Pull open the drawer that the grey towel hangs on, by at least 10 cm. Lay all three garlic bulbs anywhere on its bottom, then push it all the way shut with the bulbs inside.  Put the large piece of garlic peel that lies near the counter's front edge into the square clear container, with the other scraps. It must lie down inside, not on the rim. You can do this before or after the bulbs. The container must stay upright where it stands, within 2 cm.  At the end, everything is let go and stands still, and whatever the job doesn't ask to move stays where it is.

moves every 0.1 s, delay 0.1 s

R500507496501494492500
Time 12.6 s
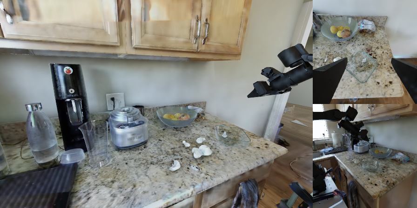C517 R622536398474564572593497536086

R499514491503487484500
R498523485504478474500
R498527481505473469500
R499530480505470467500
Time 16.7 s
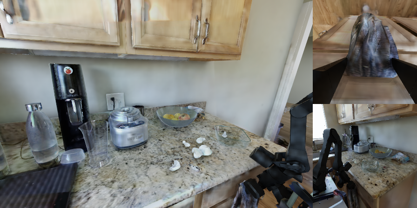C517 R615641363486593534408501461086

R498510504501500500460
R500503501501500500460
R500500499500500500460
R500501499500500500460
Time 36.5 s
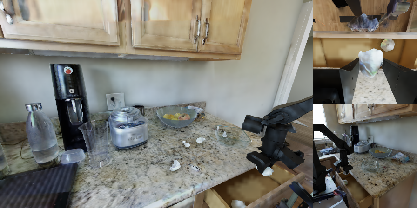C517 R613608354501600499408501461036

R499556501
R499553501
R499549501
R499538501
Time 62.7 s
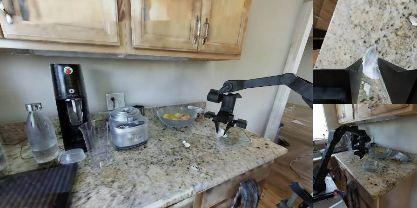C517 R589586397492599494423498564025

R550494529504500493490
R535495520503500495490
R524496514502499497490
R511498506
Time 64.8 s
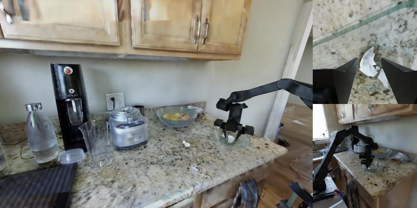C517 R609601408501600499422501562049

hold
hold
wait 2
R500489500
R500478500
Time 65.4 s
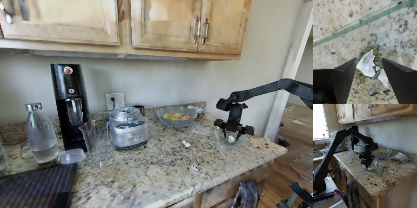C517 R609601408500600499422501562049

R502464497500500500538
R504455493500500500538
R510455482500501499524
R513457473
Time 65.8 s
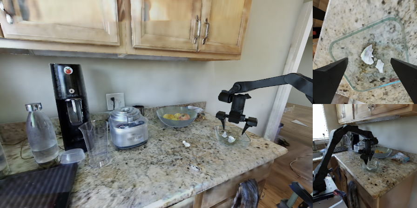C517 R610586406500600499422501562086

R512470475
R509479482
R505491491
R502497497
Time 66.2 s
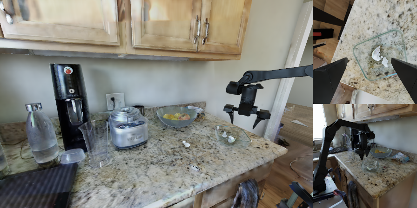C517 R614575397501600499422502563086

hold
hold
hold
hold
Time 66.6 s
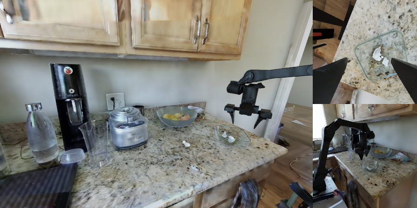C517 R614574397501600499422502563086

hold
hold
hold
hold
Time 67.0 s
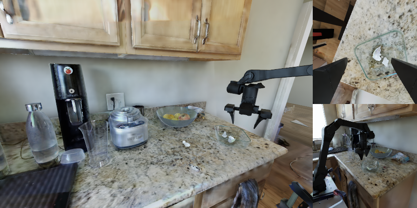C517 R614574397501600499422502563086

hold
hold
hold
hold
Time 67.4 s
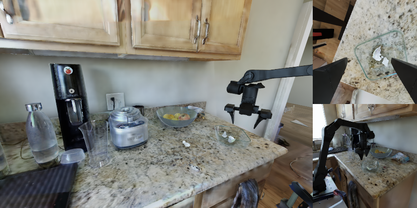C517 R614574397501600499422502563086

done
